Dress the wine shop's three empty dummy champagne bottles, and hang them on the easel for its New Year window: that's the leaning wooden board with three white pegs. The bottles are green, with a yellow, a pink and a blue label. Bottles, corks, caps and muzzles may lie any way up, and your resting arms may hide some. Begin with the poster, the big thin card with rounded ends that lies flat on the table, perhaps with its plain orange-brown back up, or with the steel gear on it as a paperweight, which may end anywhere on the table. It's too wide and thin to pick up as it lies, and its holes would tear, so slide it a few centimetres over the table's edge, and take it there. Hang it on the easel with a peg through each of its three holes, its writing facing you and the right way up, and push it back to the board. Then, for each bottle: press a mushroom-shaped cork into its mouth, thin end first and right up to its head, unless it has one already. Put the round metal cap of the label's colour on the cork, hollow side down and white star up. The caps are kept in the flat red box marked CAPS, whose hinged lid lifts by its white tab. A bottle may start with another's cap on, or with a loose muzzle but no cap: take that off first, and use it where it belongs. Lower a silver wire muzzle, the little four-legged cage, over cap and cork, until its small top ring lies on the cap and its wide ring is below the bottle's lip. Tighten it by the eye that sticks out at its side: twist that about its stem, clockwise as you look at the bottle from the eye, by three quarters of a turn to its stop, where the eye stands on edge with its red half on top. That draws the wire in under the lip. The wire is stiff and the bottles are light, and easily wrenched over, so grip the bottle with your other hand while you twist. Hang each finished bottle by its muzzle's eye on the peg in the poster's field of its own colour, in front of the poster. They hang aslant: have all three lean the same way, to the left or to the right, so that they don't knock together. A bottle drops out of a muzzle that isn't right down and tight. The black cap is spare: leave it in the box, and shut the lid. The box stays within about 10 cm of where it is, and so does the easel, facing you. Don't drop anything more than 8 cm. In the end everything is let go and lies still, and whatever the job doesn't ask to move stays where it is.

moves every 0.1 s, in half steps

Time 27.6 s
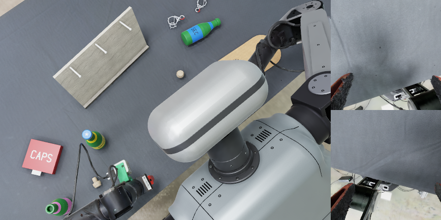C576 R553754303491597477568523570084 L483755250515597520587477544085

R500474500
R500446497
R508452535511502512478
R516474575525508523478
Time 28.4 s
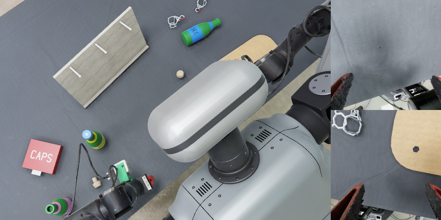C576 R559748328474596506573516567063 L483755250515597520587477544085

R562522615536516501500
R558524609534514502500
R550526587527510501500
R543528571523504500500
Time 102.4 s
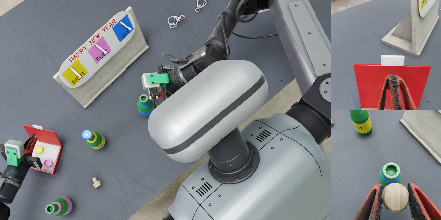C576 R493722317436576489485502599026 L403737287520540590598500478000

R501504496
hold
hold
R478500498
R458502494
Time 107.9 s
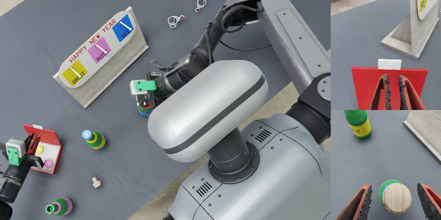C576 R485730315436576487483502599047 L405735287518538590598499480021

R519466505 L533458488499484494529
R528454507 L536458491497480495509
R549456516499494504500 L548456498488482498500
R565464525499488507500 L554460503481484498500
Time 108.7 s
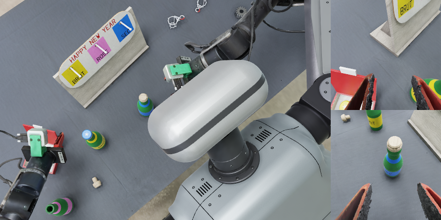C576 R508719322432570476471505596047 L424722286505563577600498495040

R609512560496512499500 L564466503465520508500
R610514561497516497500 L564470501466526511500
R611512557498518499500 L558474498467530512500
R613510558500520497500 L554478497468532510500
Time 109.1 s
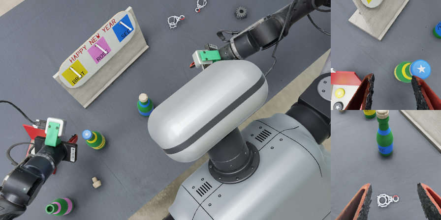C576 R525720330430568479476505597047 L434718284511580559598501481040

R617508556503522497500 L547484497468534510500
R615506558505526497500 L542488496467534512500
R603506548504524495500 L531490500471528510500
R591504538502520494500 L523492503478526508500
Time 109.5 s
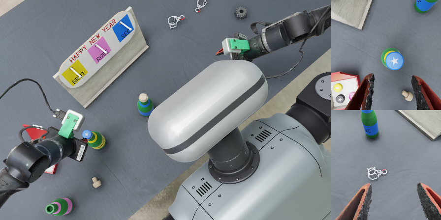C576 R544720340428568490487501599047 L442716282516592536591500459040

R555504521501514496500 L512496502489514504500
R525504510501508496500 L505498504
R507504501
hold
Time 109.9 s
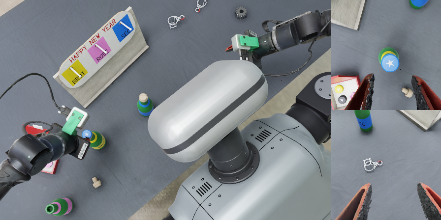C576 R551720343428570495493501600047 L444715282516594531588500453040

hold
L500518503
L501534508
L507540511
L508536512
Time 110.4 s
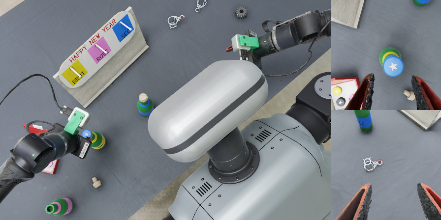C576 R551720343429570495493501600047 L443721284515594530589500454040

L510530510
L508526509
L506520508
L505516507
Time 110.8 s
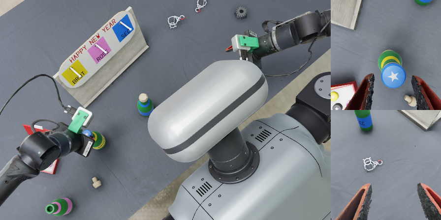C576 R551720343429570495493501600047 L444725285516594530589500454040

L503510505
L502504504
L502502504
hold
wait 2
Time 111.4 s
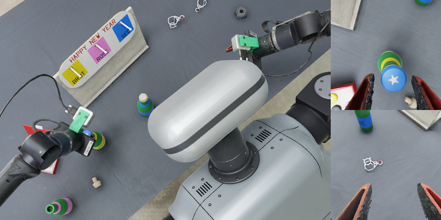C576 R551720343429570495493501600047 L444726285516594530589500454040

hold
hold
hold
L500500500499500502461
L500500500499500502461
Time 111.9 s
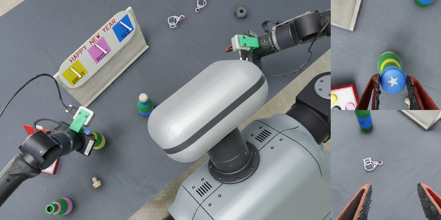C576 R551720343429570495493501600047 L445726286516594530589500454028

L500500500500502500474
L498500499500502500474
L498500499500500500474
L498494499
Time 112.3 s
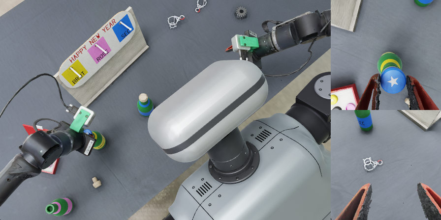C576 R551720343429570495493501600047 L445726286516594530588500453027

L501488498
L501478498
L500470500
L500462500
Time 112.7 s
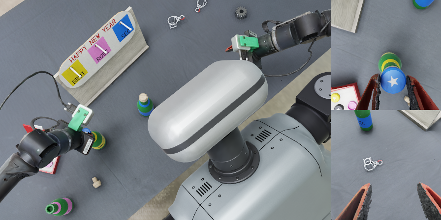C576 R551720343429570495493501600047 L445722286516594530588500453027

L501458498
L501472498
L500488497
L501498496
